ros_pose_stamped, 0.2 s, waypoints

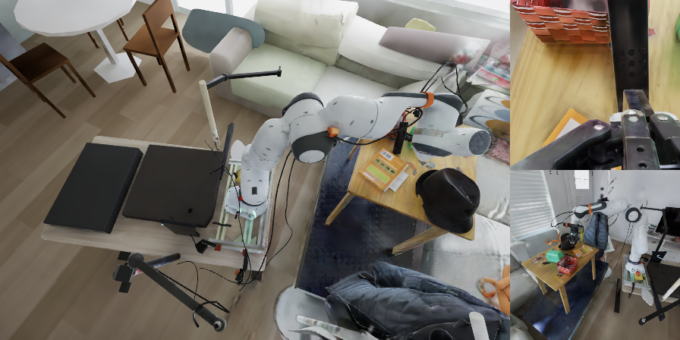R 621 242 676, -2 61 -79, 100 -4 -6, 1. Camera 68 -441 1499, -7 47 -88, 99 15 0
pose: {position: {x: 0.6209, y: 0.2419, z: 0.6760}, orientation: {x: -0.689, y: -0.648, z: -0.216, w: 0.244}}
gripper: {position: 0.0007}

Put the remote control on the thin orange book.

pose: {position: {x: 0.6243, y: 0.2477, z: 0.6723}, orientation: {x: -0.677, y: -0.651, z: -0.231, w: 0.254}}
gripper: {position: 0.0407}
